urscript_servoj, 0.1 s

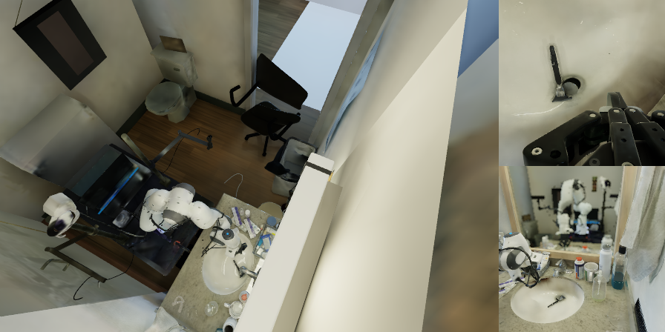R joints 29 31 -17 -134 6 177 42, 559 84 37, 26 -7 -96, 54 83 9, 0. Camera 703 -46 1782, -22 38 -90, 87 50 0
servoj([0.5026, 0.5419, -0.2925, -2.3401, 0.0988, 3.0966, 0.7339])
rq_move(255)

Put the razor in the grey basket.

servoj([0.4248, 0.5691, -0.2441, -2.3284, 0.0943, 3.1004, 0.6782])
rq_move(149)
